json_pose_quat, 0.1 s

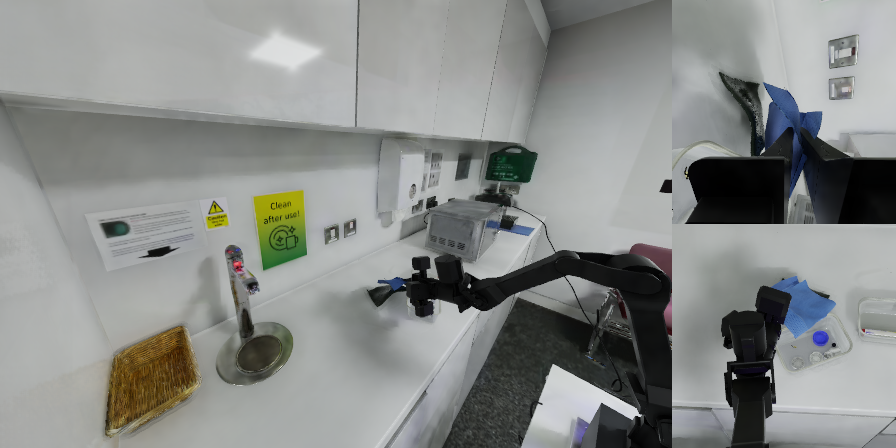R 545 60 139, 94 -11 -32, 30 -17 94, 3. Camera 172 652 570, 75 -58 -31, -61 -79 0
{"arm": {"position": [0.545, 0.060, 0.139], "rotation": [0.408, 0.642, 0.500, 0.414], "gripper": 0.003}}

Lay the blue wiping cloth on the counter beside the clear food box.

{"arm": {"position": [0.545, 0.061, 0.148], "rotation": [0.405, 0.641, 0.500, 0.419], "gripper": 0.000}}
